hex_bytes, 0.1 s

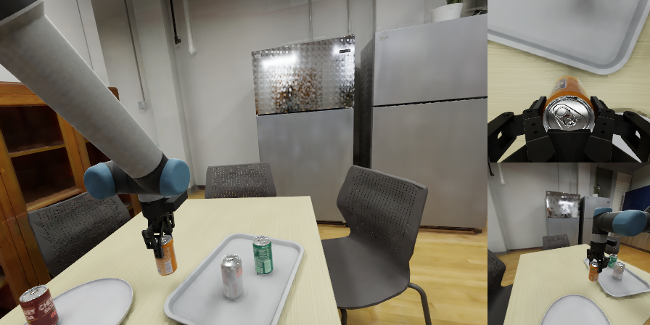R -270 374 616, 0 100 0, -15 1 -99, 54. Camera 507, -2 23 97, 99 10 0

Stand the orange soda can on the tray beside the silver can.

93E753808800800800D60
